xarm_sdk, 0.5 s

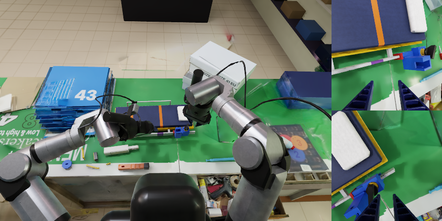R 467 -183 166, 20 -6 -98, -47 -88 -4, 20. L 442 8 152, 40 -58 -71, -13 -80 59, 36. Camera -5 -1 922, 59 -6 -81, -4 -100 4
right.set_servo_cartesian([467.2, -182.7, 165.6, -177.5, -12.0, -28.9])
right.set_gripper_position(165)
left.set_servo_cartesian([441.5, 8.3, 152.1, 140.4, -23.1, 9.0])
left.set_gripper_position(299)

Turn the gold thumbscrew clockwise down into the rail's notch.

right.set_servo_cartesian([472.2, -152.0, 162.7, -177.9, -2.4, -29.1])
right.set_gripper_position(156)
left.set_gripper_position(289)
